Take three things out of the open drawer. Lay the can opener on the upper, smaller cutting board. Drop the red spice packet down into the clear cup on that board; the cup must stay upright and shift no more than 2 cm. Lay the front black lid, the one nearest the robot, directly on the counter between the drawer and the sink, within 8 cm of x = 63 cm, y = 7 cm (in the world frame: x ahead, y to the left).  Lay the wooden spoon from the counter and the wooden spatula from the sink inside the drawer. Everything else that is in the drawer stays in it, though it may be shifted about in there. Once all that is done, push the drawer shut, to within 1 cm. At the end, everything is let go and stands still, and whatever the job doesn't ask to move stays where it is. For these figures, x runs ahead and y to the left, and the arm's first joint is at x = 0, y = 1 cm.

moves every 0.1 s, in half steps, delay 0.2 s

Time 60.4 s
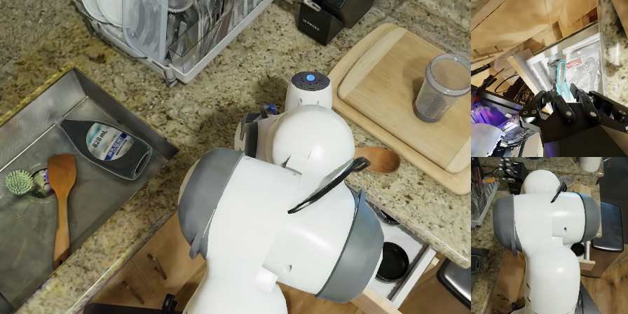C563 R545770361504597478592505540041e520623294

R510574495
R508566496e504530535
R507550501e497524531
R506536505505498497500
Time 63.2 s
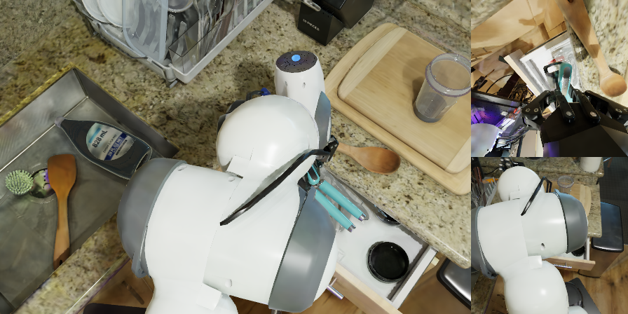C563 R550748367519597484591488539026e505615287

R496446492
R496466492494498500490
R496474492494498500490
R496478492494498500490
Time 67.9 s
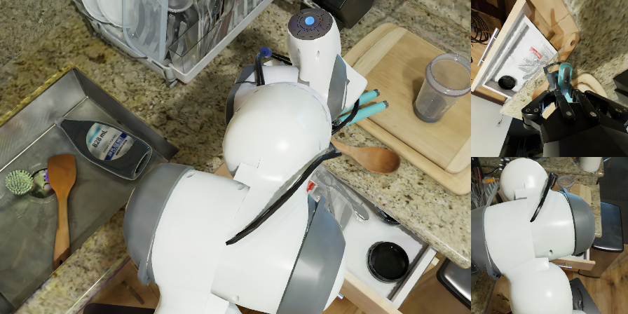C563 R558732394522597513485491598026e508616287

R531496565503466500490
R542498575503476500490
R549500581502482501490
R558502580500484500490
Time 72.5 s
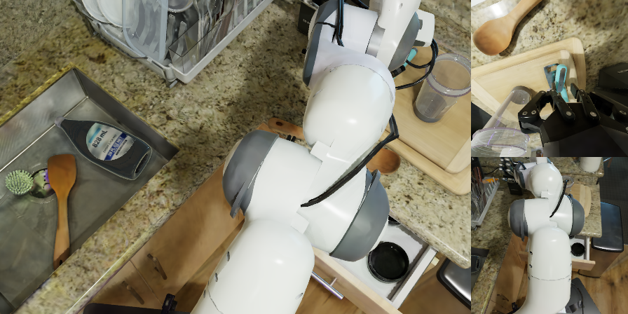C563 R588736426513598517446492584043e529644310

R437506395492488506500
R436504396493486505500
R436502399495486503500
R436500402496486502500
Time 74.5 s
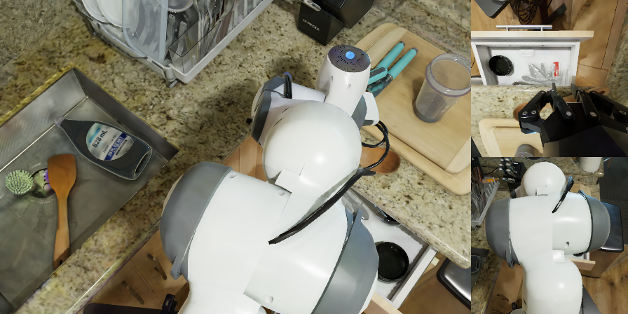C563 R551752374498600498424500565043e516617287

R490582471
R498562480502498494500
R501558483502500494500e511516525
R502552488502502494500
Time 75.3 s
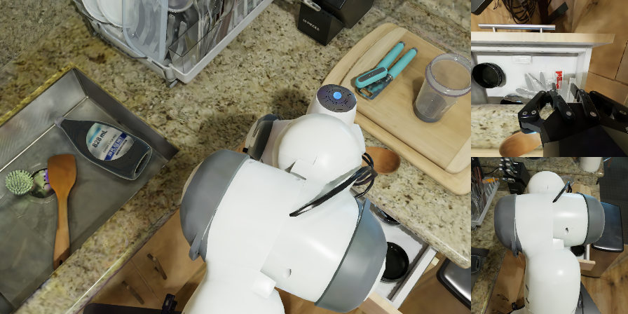C563 R549769369497600498424499564043e520622292

R499524492504502493500
R499522492504502493500
R498522493504502493500
R496522492502502494500
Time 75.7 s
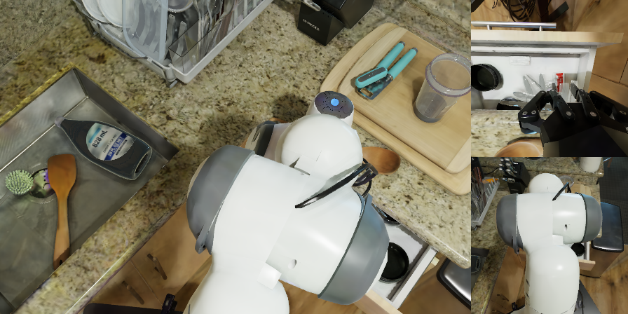C563 R549773368497600498423499564043e521624294

R496520492502502494500
R498514493504500495500
R500508494504500495500
R500502494504500493500
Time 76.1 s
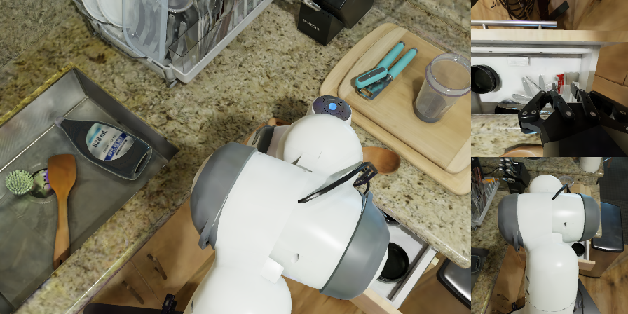C563 R548776368497600498424499564043e522625295

R500500494504500493500
R500500494502500494500
R500500494504502495500
R498500493
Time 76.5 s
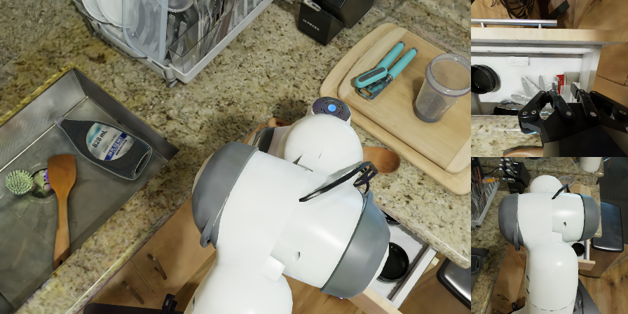C563 R549776368498600498423499564043e522625296

R498500493
R498496493
R498494496
R500492497
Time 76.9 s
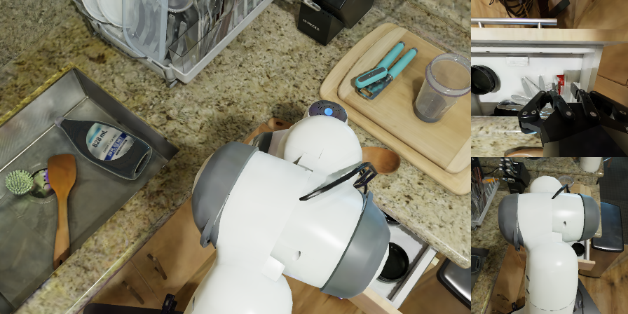C563 R548777367499600500424500565043e522625296

R501492498
R501494498
R501496498
hold
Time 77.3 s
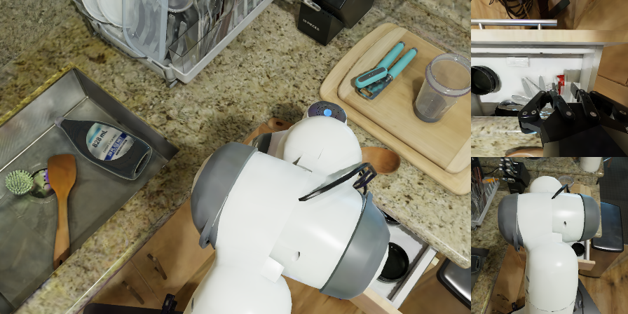C563 R548776367500600500424500565043e521625295

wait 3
R500520506
R501540511
R501562511
R500580513
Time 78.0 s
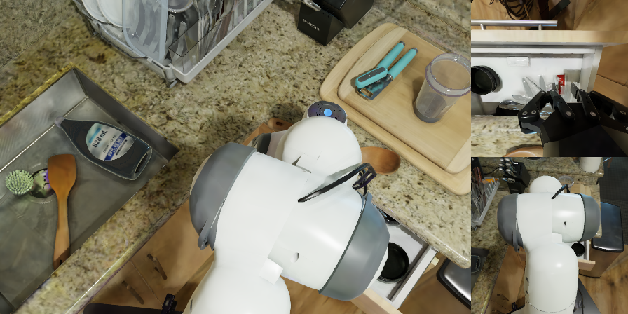C563 R548777367500600500424500565043e522626296

R501582517
R504576519
R505560522
R508548522
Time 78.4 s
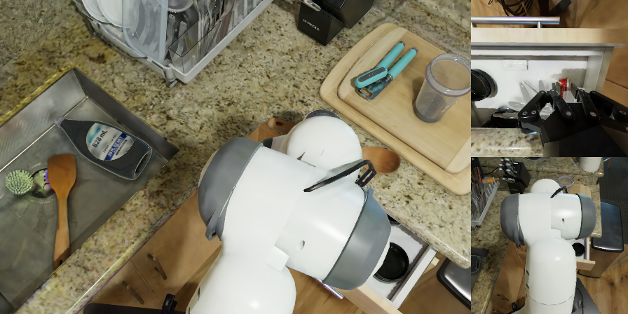C563 R548785366499600499424500565043e524629299

R506534521
R504528519
R504522519
R503520518
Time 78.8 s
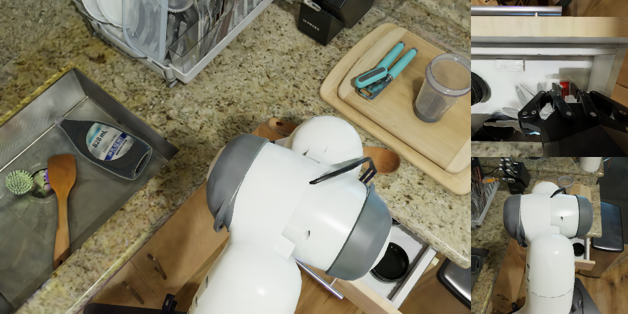C563 R548789366499600499424500565043e525632302

R504520517
R504520517
R504520517
R504518517
R504518517501500498460
R503518515501502498460
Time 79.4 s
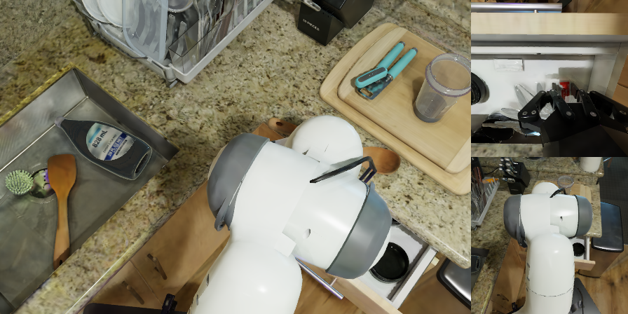C563 R548790366499600499424500565043e525633303

R501516514501500498461
R501514511500498500471
R499514504500500500481
R500512500499502502491
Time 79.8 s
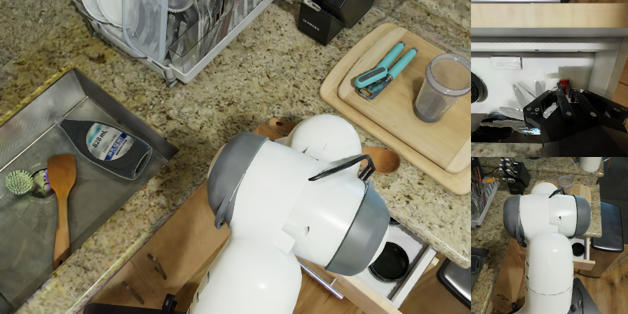C563 R549790368500600500424500565009e525634304

R497508495
R495504493499498502500
R481502476
R465500460
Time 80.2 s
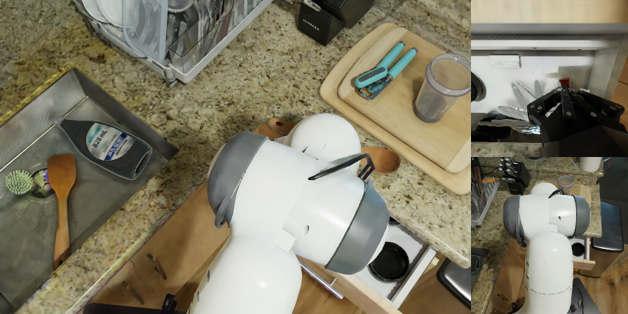C563 R549791369500600500424500565000e525634304

R453486444
R440474428
R448430435
R463388448
R479344466
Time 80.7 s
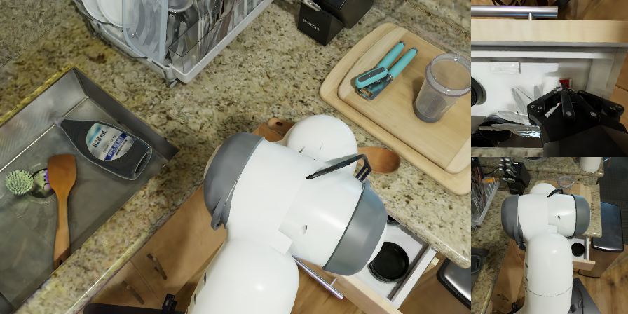C563 R544790364500600500423500564000e523631301

R486362473
R492350469
R490356465
R488354464
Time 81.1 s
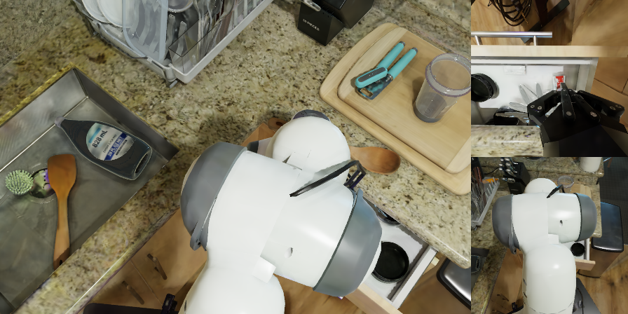C563 R542774364501600501424500565000e517622293

R487374466
R487398466
R486434464
R486462467
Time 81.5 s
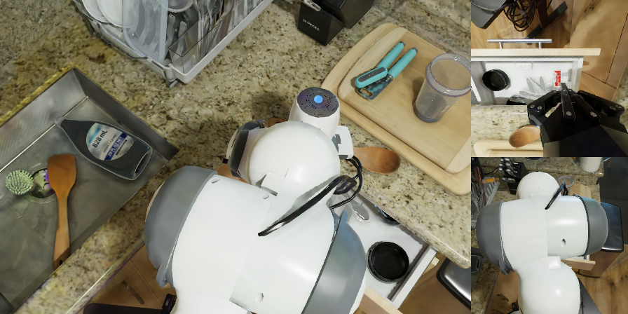C563 R543757364501600501425500566000e511615284

R487480468
R488486471
R489486473
R489484475
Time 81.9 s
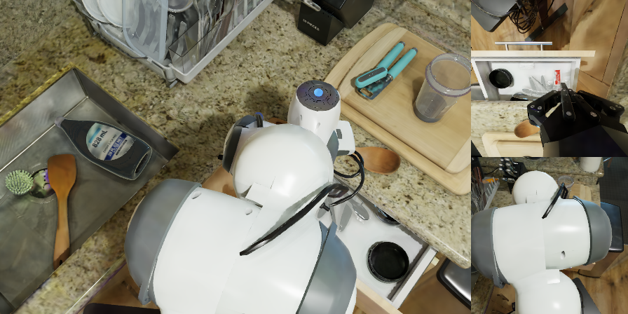C563 R542754363502600501424501566000e508612280

R491484479
R494484485
R495488490
R498494496
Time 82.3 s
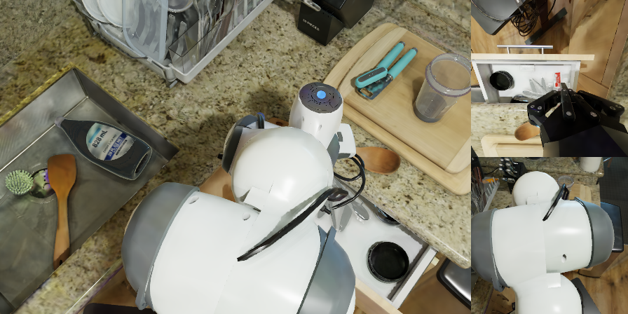C563 R541753361500600500424500565000e508612278

hold
R500504503
R500506503
R502506504
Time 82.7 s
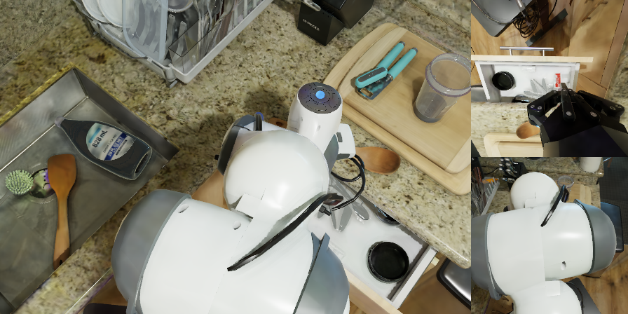C563 R541752359500600499423500564000e506611277

R502504504
R502504504
R502504504
R502504504
R502504504
R502504504
R503502505
R503500505
R503500505
R503500505
